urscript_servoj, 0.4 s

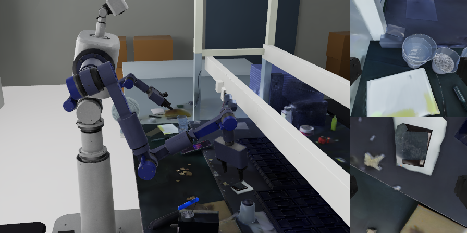R joints -58 85 98 -99 10 110 -35, 554 -348 81, 18 10 -98, 51 -86 1, 82. L joints 95 88 -75 -129 14 61 -15, 378 424 130, 78 -1 -62, 0 -100 2, 82. Camera 122 -1766 869, 12 93 -34, 99 -13 0
servoj([-1.0131, 1.4797, 1.7111, -1.7198, 0.1724, 1.9237, -0.6166]) # right
rq_move(1) # right
servoj([1.6649, 1.5342, -1.3076, -2.2479, 0.2442, 1.0728, -0.2617]) # left
rq_move(1) # left

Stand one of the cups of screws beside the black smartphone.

servoj([-1.0425, 1.4597, 1.7347, -1.8240, 0.1987, 2.0024, -0.6190]) # right
rq_move(3) # left
